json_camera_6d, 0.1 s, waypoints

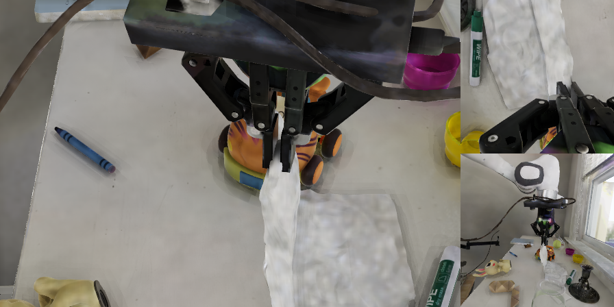R 35 -3 516, 2 72 69, -97 -15 19, 9. Camera 470, 0 -73 -68
{"arm": {"position": [0.035, -0.003, 0.516], "rotation": [-0.246, 0.672, -0.699, -0.969, -0.154, 0.194], "gripper": 0.009}}

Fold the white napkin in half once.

{"arm": {"position": [0.023, -0.006, 0.517], "rotation": [-0.269, 0.660, -0.701, -0.963, -0.175, 0.205], "gripper": 0.000}}
